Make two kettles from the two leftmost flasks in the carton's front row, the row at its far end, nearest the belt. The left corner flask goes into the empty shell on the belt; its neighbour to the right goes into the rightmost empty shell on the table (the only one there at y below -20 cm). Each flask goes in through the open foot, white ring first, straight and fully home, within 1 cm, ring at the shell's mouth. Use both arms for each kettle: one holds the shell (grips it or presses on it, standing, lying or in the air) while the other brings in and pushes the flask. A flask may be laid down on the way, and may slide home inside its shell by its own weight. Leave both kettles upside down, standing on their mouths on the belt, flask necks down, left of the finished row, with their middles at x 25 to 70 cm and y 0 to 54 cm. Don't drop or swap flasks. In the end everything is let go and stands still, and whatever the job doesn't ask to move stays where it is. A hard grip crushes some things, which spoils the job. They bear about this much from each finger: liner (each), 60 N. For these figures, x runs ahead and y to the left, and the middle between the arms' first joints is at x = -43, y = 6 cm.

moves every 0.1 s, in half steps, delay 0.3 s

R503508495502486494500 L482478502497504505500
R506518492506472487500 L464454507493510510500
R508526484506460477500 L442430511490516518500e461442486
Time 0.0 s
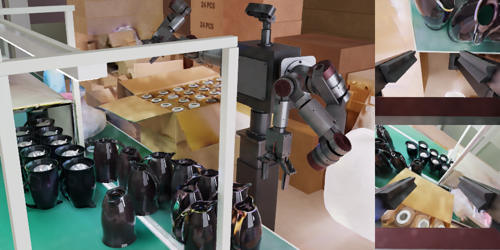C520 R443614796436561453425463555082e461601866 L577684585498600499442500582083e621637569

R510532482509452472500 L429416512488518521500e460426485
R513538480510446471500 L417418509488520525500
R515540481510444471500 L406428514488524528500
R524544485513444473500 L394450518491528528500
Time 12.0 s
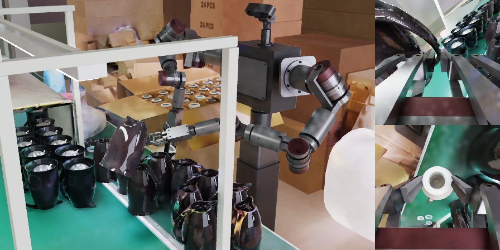C520 R482706713484598508457500410058e475582753 L455655619404527506521556580010e596649588

R541546486 L536474532450514495491
R535546487 L535480533451516494491
R528546490 L533492537452518492491
R523546494e506556492 L531500536453518490491
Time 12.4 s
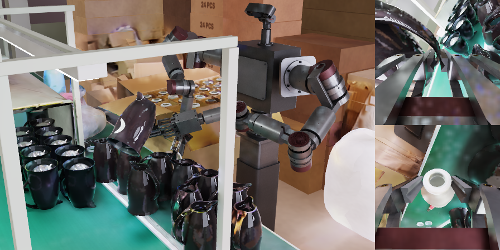C520 R491714709483598508457500410058e480592748 L463649626405530504528581551010e595641583

R519546496e501558496 L532504538453518488491
R516546498 L532504538453516488491
R509528501501500498524 L534504542451518486491
R506510502500500500524 L537504545448522484491
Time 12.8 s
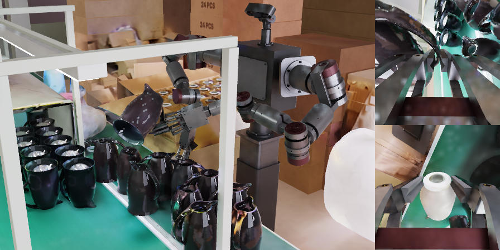C520 R495723706483598507458500409057e483600745 L470649634408539505539591516010e590631581

R498466503495500489522 L540502544445524482491
R491428503492500480506e415452547 L543502543443526481491
R461406508482504469500e368442592 L546504546442528478491
R446406516477508458500 L548504547441528477491
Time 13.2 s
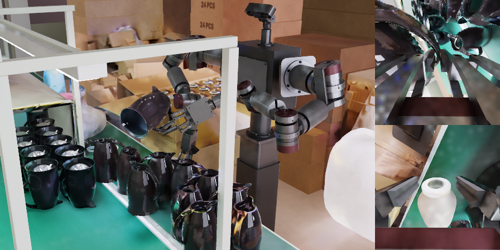C520 R497727707485599508458501409077e481604747 L478652642414551501550583476010e582619585

R423420525475514452494 L550514548444532479491e455448566
R417436531473516448494 L551524549447536481491e464468560
R422456534476518453492 L554552549455542481491
R430470532482518459500 L554568549459550482491
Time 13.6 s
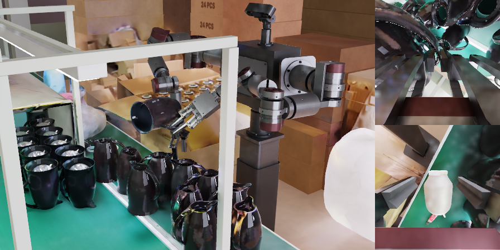C520 R491709709510599495459500409079e459596765 L488655650423564493552555434010e572604594

R461486519491512477500 L556588545465554481491
R483500510498508492500 L557598544467558480491
L557602541468558479491
L555600537469556482491e497540505
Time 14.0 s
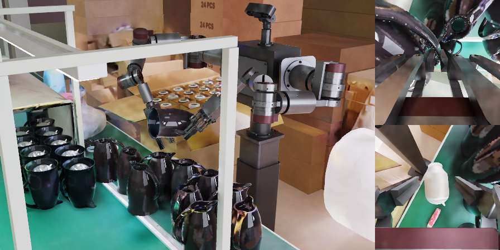C520 R478701714538590478451499413071e442601793 L500667660430572495529522407010e567601601

L546596531467552485491e490544518
L541594525465548488491
L528574516467538495491
L516560508469530499491
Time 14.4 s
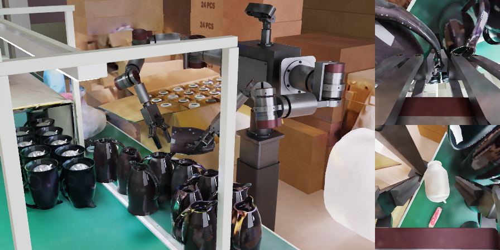C520 R477701715540589477450500413071e441602796 L511687668441580504488495401010e567606602

L507532504483516500491
L502508504e498512506
hold
hold
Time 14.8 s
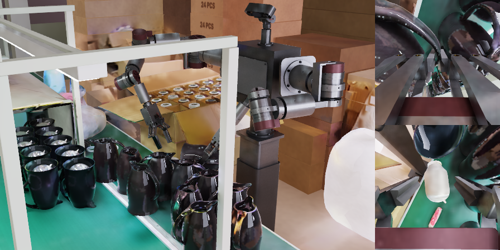C520 R477701715540589477450500413071e441602796 L516701671444583500464476410010e564610609

hold
hold
R475504512509498516500 L496508502498502499491
R451510522518498531500 L495516504498506496491
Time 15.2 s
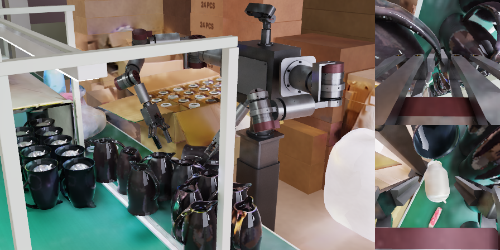C520 R477701715540589477450500413071e442601795 L517702672445583500462474411010e564612610

R429514527521494543500 L496522507498508496491
R418520532526494551500 L494526508498508496491
R425534529524494547500 L494528508498506496491
R437548522519492539500 L494526506498504496491
R459564518514492526500 L494522506e502520504
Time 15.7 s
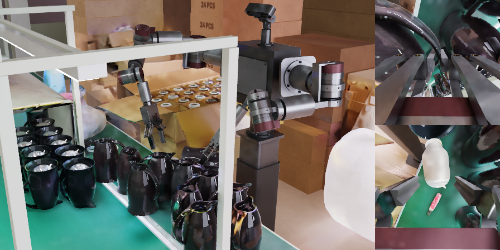C520 R466704721518598490450500413071e444596789 L515705672446584501458474413010e564613610

R476574510510494517500 L494518506499502497491e502522501
R490574508508496510500 L498518506
R499568504506496506500 L498514503
R502554501 L496512502
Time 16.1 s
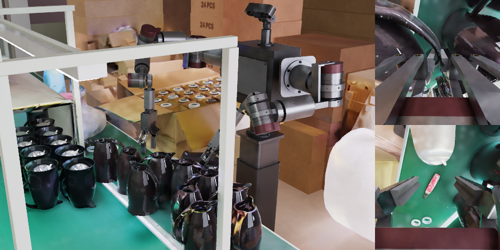C520 R454714725494600503453499411071e449595778 L514710673448585501455473415010e563615611

R504542501502496501500 L496508502
R504522501 L499506502
R502506501
hold
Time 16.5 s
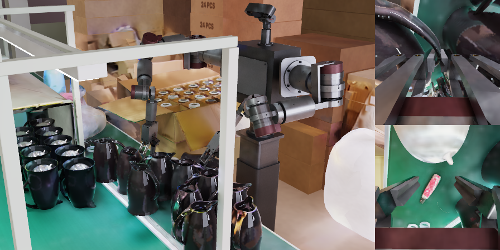C520 R453727726490599506455500411071e451602773 L513713674448586501454474415010e564617612

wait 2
R511500495497500498500
R521500490496498495500
R533502486495496489500
R540502484495494487500
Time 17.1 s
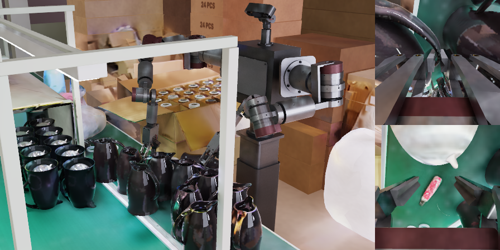C520 R454729726490599506456501410071e452604772 L512713674448586501454474415010e564618612

R547502481493496486500
R551500479492498483500
R554500476492498480500
R560500475490500479500
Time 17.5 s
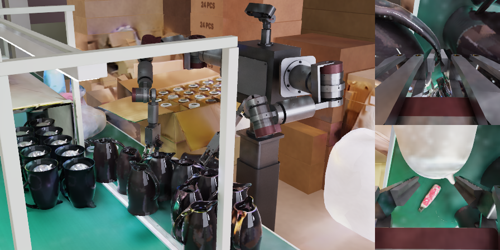C520 R460729723496600502459500409071e451605773 L512713674448586501455474415010e564618612

R563498475490502479500
R562498476491502477500
R559498477493500478500
R556498478492502480500
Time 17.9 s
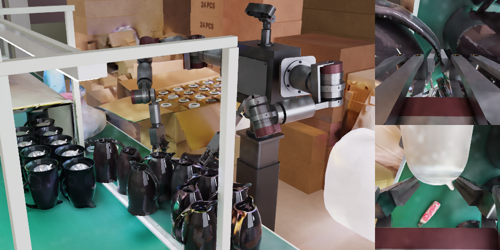C520 R472729718511599495460499408071e450608775 L512713674448586501455474415010e564618612

R549498480492502483500
R543498483494500484500
R540498484494500484500
R539498485494502484500
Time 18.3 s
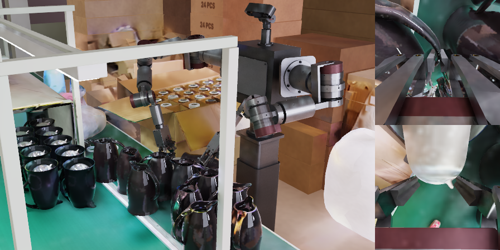C520 R483728713524597489460500408071e449612777 L512713674448586501454474415010e564618612

R535498487495502487500
R533498486495500487500
R528498487496500488500
R524498492497502491500
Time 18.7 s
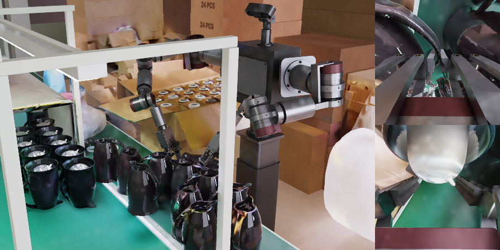C520 R492727709536592484460500408071e449617779 L513713674448586501454474415009e564618612

R512498496
hold
hold
hold
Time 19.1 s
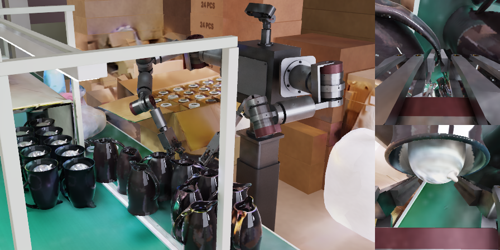C520 R497727707542589481460500408071e449620780 L513713674449586501454474415009e564618612

R480480508 L500498500
R462460518
R445432521 L500490500502504511492
R441412523 L499482502504506522492
R447392517 L496460499509512537492
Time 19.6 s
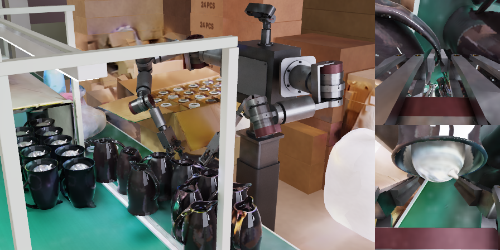C520 R495725708543588481460500408071e448618782 L513713674449586501454474415009e564618611

R452382514 L493444500514516548492
R461382512498504499500 L486420500518518556492
R468386512498508499500 L483404500517520560492e584568414
R478396514497516498495 L479394498521520558492e590548413
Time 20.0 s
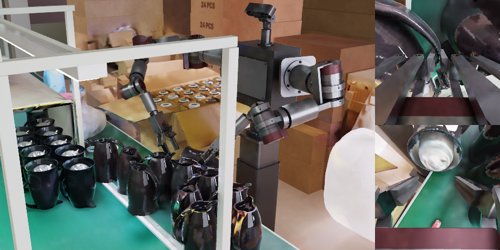C520 R485706713543588481460500408071e443607789 L511707675432573510454468417009e569624605

R486406514493522496495 L479392495525520553491
R490416518492528494491 L478398493530512537491
R497422519492532494494 L480410491536506522492
R498424518492532494491 L481424492548500501492
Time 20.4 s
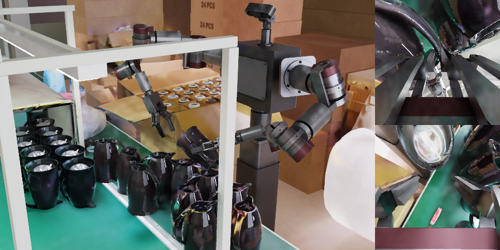C520 R481684716543587477452500412069e442596799 L507686677412536530456463418010e583635589

R498424518492532494494 L485434490554498484492
R498422518492532494491 L487440491558496479492
R498422518491532496494 L485440490559496480492e538500475
R499422516491534496492 L487446494562500486491e547522484
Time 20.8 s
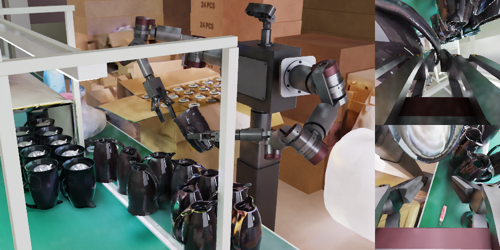C520 R481668719540584463433499425058e441588815 L504669676410517541457486411010e593634580

R499422516492532494495 L490452493564500495491
R502426516492530494492 L492458494562500505491
R505430513493528493494 L495462497562502513491
R510436509497524493495 L499470502559506520491
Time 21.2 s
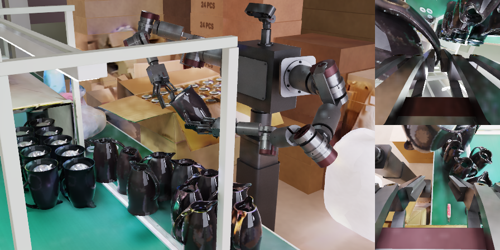C520 R482652723534580450417500444049e445583830 L501656675411508546459534415010e600634576

R513442506500522493500 L499474504556506528491
R519448503501518491500 L503482507545506537491
R523452501501514491500 L506488509537506542491
R524454500504514491500 L507492512515498539491
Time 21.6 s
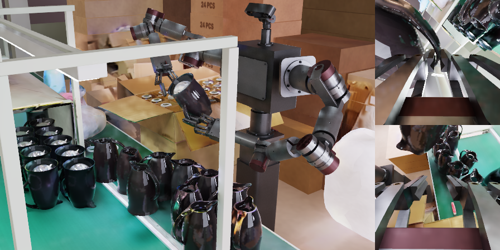C520 R483639726527577442407505463041e448580839 L499649673413478544453564440010e602644582

R526454501505516489500 L507494512495488535491
R526454501504514491494 L504496508474478531491
R523454501504514491494 L503498507459468528491
R523456501502514489495 L501498503457466521491
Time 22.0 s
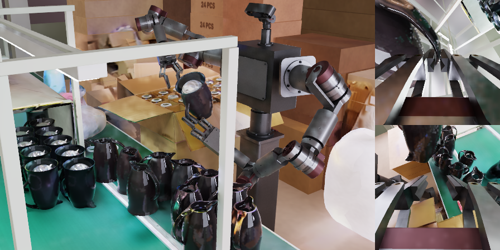C520 R488630726526576441404514476041e450576839 L499648673423448537436559450010e595656597

R524456500502514489500 L500498500458466520491
R519464501503512492500 L499498497464472517491
R516470501503508495500 L499498497469476513491
R510484499 L499496497486488507491
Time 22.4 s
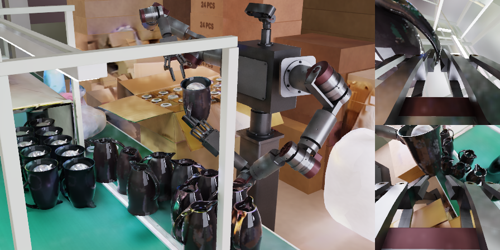C520 R493621727526576440403523487035e452572838 L499647674426444537442526423010e594658601

R503496499
R500500500
hold
hold
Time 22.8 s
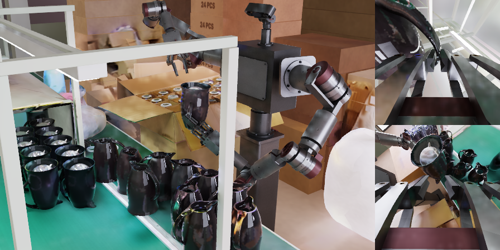C520 R496616727525576440404526493035e453569836 L499648674425445536452508413010e595658601

R500498471499500502500
R499496441498502503500
R499498415498500506500
R501498399500500507500
R501508402500500507500
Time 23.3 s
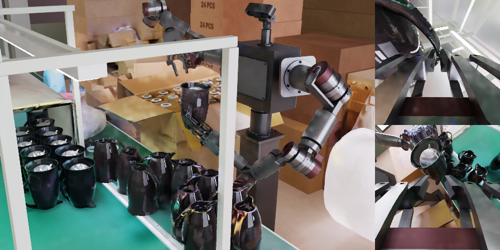C520 R496615723525576439404526493035e453567833 L499648674425444536452508413010e595658601

R503516410498498506500
R503526432
R504534452
R505536472502500501488
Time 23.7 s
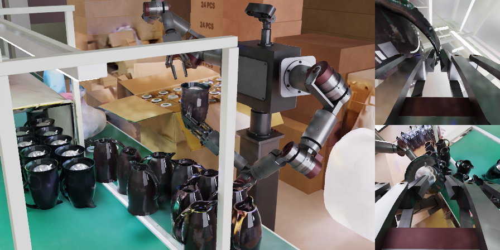C520 R495615704521576438402521493035e454561817 L499647674425444536452508413010e595658601

R506536484502500501488
R504528493500500500482
R506522499500500500488
R504510501500500500481
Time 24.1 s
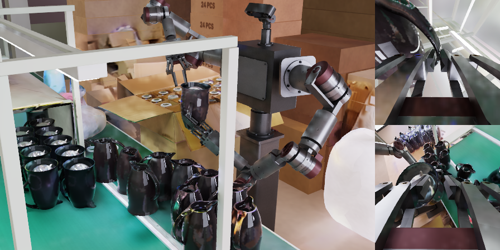C520 R495620694520575437402520493027e454561808 L499647674425444536452508413010e595658601

R502504501500500500487
R500502500500500500492
R500500500500500500492
R500500500500500500492
